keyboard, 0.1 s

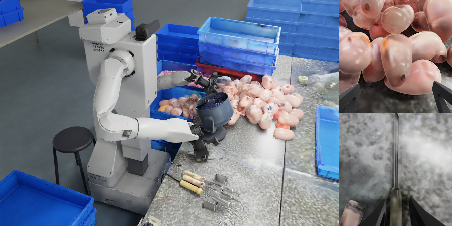R 190 1147 1235, 33 94 6, 17 0 -99, 29. L 327 1045 1791, 85 53 -6, -10 4 -99, 89. Camera 1166, 0 56 83, 100 0 0

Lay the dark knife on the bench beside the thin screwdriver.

R> r4 z2
